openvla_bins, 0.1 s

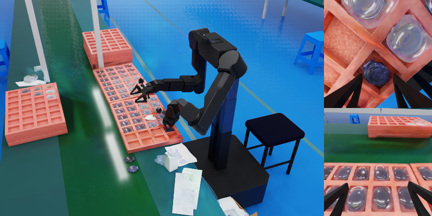R -184 -71 2072, -88 47 -9, -37 -54 76, 99. L 47 118 1941, -12 76 64, 51 -50 70, 52. Camera 1235, 0 -83 -56

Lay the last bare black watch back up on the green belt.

128 128 128 128 128 128 252 128 130 129 128 128 128 133
